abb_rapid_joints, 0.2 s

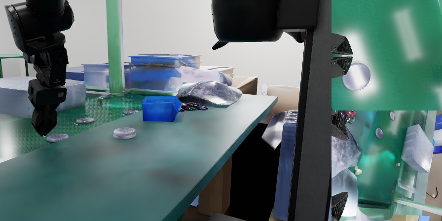R joints 32 -8 -60 -138 -2 42 77, 268 -455 227, 76 29 -58, 36 -93 1, 92. L joints -82 57 -117 -89 100 26 16, 495 301 8, 40 -14 -91, -34 -94 0, 1. Camera -196 867 257, 45 -86 -22, -88 -47 0
T_ROB_R: MoveAbsJ [32.0,-7.8,-60.5,-138.4,-2.3,42.5,76.7], vmax, fine, tool0;
T_ROB_R: g_MoveTo 92.4;
T_ROB_L: MoveAbsJ [-81.8,56.7,-116.7,-88.6,100.3,25.7,15.6], vmax, fine, tool0;
T_ROB_L: g_MoveTo 1.2;

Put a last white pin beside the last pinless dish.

T_ROB_L: MoveAbsJ [-81.1,56.3,-116.8,-87.7,99.9,25.1,15.2], vmax, fine, tool0;
T_ROB_L: g_MoveTo 0.0;
